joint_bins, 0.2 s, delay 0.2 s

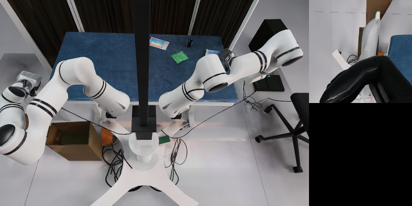R joints 23 -49 4 -91 -92 46 -21, 370 -455 134, 3 -11 -99, 87 50 -3, 52, tips -19 89 125, -31 133 143, -33 83 89, -45 83 72, -61 80 64. L joints 75 -78 -99 -125 70 -20 76, 99 530 201, -16 19 -97, 98 9 -15, 6, tips -1 99 108, 17 110 138, 23 84 90, 37 81 76, 53 79 68. Camera -391 -16 955, 51 -3 -86, 1 -100 4

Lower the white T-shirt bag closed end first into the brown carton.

128 128 128 128 128 128 128 143 128 128 128 128 128 128 128 128 128 128 128 128 128 128 128 119 110 144 141 136 132 143 0 128 128 128 128 128 128 128 128 128 128 128 128 128 128 128
